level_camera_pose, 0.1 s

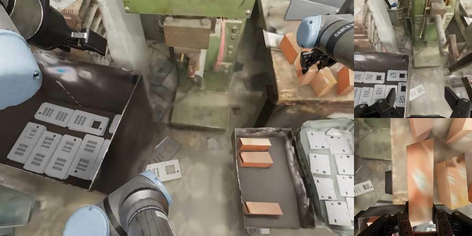R 472 644 528, 0 100 0, 100 0 -5, 39. L -233 335 363, 10 87 47, 98 0 -21, 88. Camera 762, -6 88 47, 100 7 0
R618661382500600500600500495039 L442584341510587547598500479088

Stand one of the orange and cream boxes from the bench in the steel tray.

R618660382500600500600500495000
